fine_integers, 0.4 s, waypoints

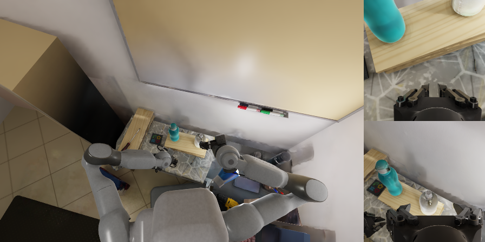R 417 -204 358, 56 10 -82, 17 -99 0, 89. L 402 3 60, 27 -23 -93, -66 -75 -1, 19. Camera 79 -35 1342, 43 -3 -90, -10 -100 -2
41684,-20424,35766,-29380,-2474,-9132,8940,40236,322,5962,27858,-10453,5191,1939

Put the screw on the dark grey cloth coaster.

41684,-20424,35766,-29380,-2474,-9132,8940,37060,-9815,4379,27491,-11077,5133,2070
